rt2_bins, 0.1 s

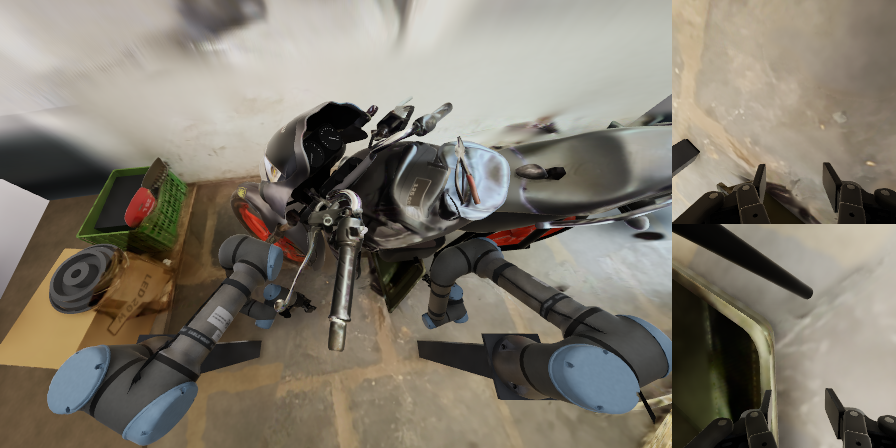R 370 -557 143, 35 6 -94, -70 -64 -30, 51. L 226 145 245, -10 -52 -85, 69 57 -44, 55. Camera 80 -19 1567, 44 2 -90, 0 -100 -2

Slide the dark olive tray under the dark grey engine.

0 128 128 128 128 128 128 108 128 128 128 128 128 128 95
